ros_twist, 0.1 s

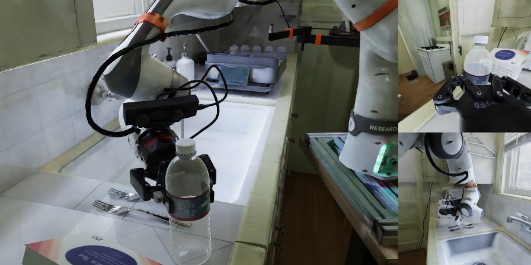R 462 368 119, -39 92 -9, 92 39 -1, 61. Camera 454 791 409, -1 -92 -39, -100 1 0

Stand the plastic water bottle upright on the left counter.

twist: {linear: {x: 0.000, y: 0.000, z: 0.000}, angular: {x: 0.00, y: 0.00, z: 0.00}}
gripper: {position: 0.088}
